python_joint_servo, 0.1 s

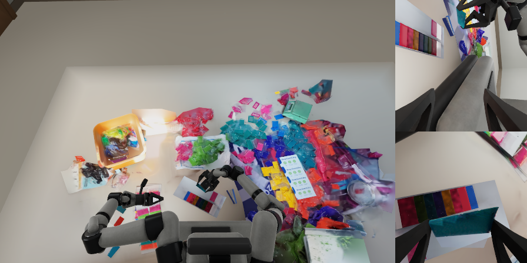R joints -21 24 -40 -84 -22 -28 -76, 385 39 154, -32 58 -75, 66 70 26, 64. L joints -7 89 -34 -102 82 34 -67, 297 268 215, 12 -93 -34, -21 -36 91, 52. Camera -89 49 1465, 55 1 -83, 0 -100 -2
right.servo_j([-0.375, 0.425, -0.704, -1.469, -0.385, -0.480, -1.324])
right.gripper.move(0.064)
left.servo_j([-0.129, 1.553, -0.599, -1.778, 1.423, 0.588, -1.163])
left.gripper.move(0.052)

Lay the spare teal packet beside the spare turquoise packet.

right.servo_j([-0.344, 0.440, -0.691, -1.529, -0.241, -0.397, -1.327])
right.gripper.move(0.059)
left.servo_j([-0.113, 1.475, -0.575, -1.736, 1.438, 0.581, -1.194])
